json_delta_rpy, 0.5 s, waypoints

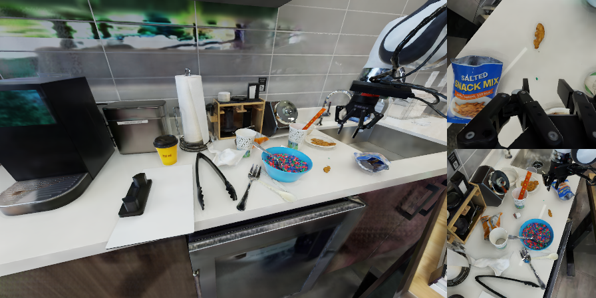R 390 -19 136, 1 15 -99, 92 38 7, 44. Camera 186 667 370, 74 -47 -49, -54 -84 0

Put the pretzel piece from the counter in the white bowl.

{"arm": {"position": {"x": -8.4, "y": 71.2, "z": -21.3}, "rotation": {"roll": -8.5, "pitch": 0.9, "yaw": -10.8}, "grip": 0.49}}
